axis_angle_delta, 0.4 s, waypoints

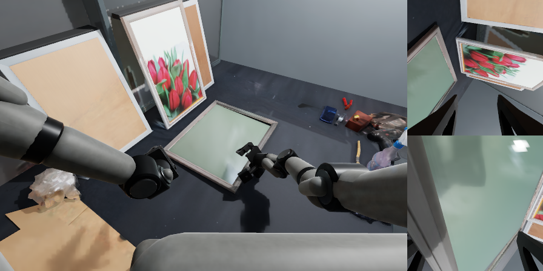R 591 -116 43, 57 46 -68, 40 58 71, 90. L 447 198 255, 88 25 -41, 27 44 85, 41. Base. Camera 64 60 736, 69 0 -72, 0 -100 0

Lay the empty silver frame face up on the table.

right position: -0.8 -1.4 0.6; rotation: -0.84 0.55 0.05 8.3
left position: 0.0 0.0 0.1; rotation: 0.63 0.13 -0.76 0.2; gripper: 4.2
base: 0.0 0.0 0.0
